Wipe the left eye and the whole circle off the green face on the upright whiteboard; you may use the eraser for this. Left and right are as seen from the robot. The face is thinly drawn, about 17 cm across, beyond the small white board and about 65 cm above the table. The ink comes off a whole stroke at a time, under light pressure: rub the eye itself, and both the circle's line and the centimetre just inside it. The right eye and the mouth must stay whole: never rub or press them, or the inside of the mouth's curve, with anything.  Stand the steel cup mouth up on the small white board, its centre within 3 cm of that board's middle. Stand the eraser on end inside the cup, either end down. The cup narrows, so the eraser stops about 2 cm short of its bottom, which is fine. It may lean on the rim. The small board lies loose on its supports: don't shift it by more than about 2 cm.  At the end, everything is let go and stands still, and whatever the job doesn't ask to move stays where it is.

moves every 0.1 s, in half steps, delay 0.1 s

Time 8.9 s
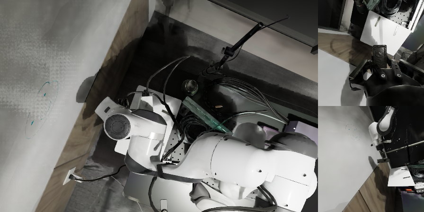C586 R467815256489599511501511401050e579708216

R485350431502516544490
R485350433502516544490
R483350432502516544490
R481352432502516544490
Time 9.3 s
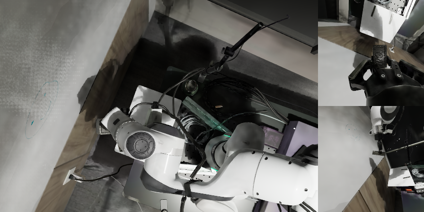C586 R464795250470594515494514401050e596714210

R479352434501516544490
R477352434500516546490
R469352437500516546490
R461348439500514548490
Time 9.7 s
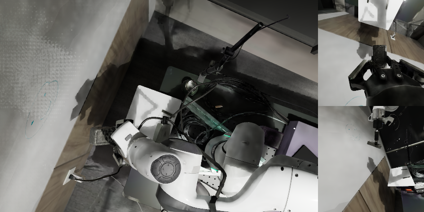C586 R461770241448583522482515403050e610722204

R450348442500514548490
R444346445500514550490
R436348451502516550490
R431348456502516548490
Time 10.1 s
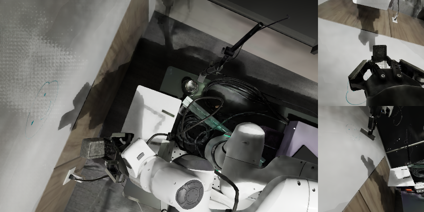C586 R456751234432568527474512404050e615727200

R429350462502516548490
R425348464502516548490
R425350464502516548490
R425354464502516546490
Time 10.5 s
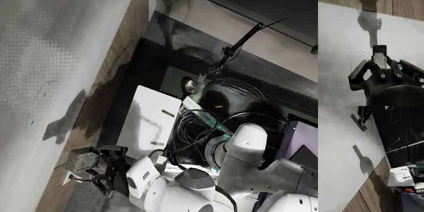C586 R448729229419547534465507407050e612728191

R430372468501514540490
R434388473501512534490
R447424482498508522490
R459454489497504514490
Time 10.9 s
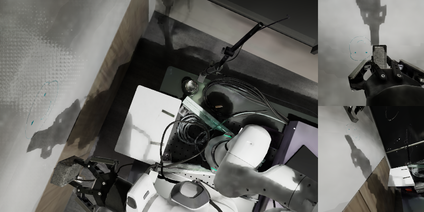C586 R442713225414530541458503409050e607729183

R467476491496500506490
R471486492494498504490
R473488492494498502490
R473488492494498502490
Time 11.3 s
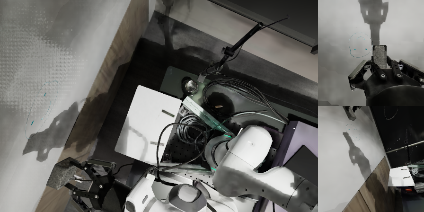C586 R441710225414528541457502410050e605728181

R472490494
R478494496
R486498499
R494500500
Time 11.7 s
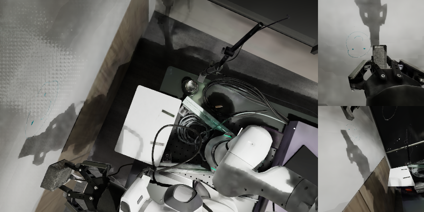C586 R438710224413529540458500409050e603726182

hold
R506500498
R508500499
R508500501
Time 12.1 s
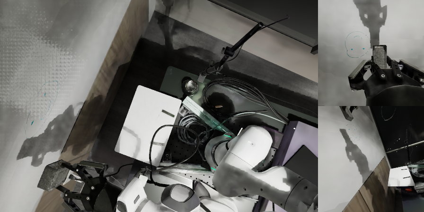C586 R437709224413529540458500409050e602726183

R508500501
R508500501
R508502503
R506504502
R504506504
R504506504
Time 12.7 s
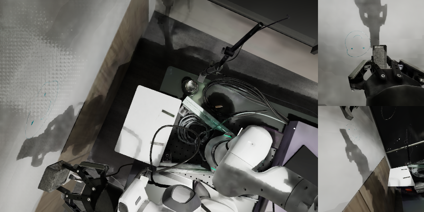C586 R438709224413529540458500409050e602726182

R504506504
R502504502
hold
hold
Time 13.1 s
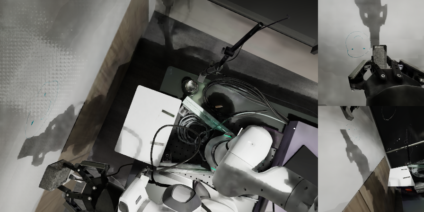C586 R438710224413529540458500409050e602726182

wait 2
R490504527
R480508555
R475508562
R464508573
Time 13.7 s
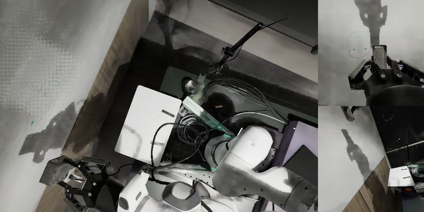C586 R437711231414529542456499410050e600725183

R456510579
R451510584502494500490
R457508567502494500490
R453506556502494500490
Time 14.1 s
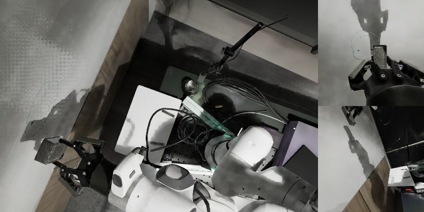C586 R434712241414529542455499410050e596721186

R452502546502494498490
R453498540504494498490
R453492538504494500490
R451490530502494500490
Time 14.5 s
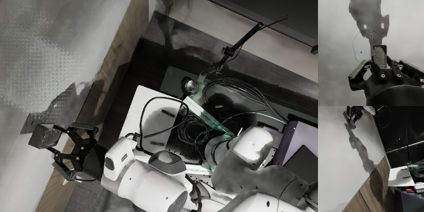C586 R430714248414529542456499410050e591717189

R454490522
R457488515
R459486511504494500490
R463488507504496500490
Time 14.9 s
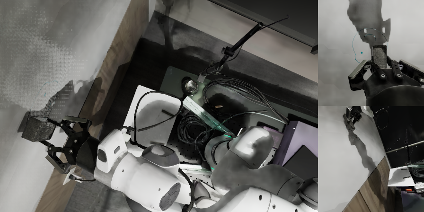C586 R426714251414530542456499410050e587715192

R463488507
R463490505
R466490503
R470490502
